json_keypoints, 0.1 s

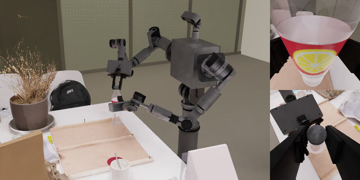R 440 -2 310, 34 58 -74, 86 -50 0, 29. L 439 -4 198, 0 -95 -31, -100 0 1, 72. Camera 942 1673 928, -32 -88 -34, -94 35 0
{"right": {"points": [399.1, -71.3, 399.2, 418.2, 10.5, 309.9, 460.9, -14.4, 310.0]}, "left": {"points": [440.0, 110.2, 235.0, 393.5, -3.8, 198.3, 485.4, -4.1, 197.6]}}

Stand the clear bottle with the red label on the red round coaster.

{"right": {"points": [397.8, -69.5, 401.1, 419.1, 10.7, 311.6, 457.4, -11.7, 311.7]}, "left": {"points": [440.3, 110.3, 234.9, 405.4, -3.8, 198.0, 474.3, -3.9, 197.7]}}
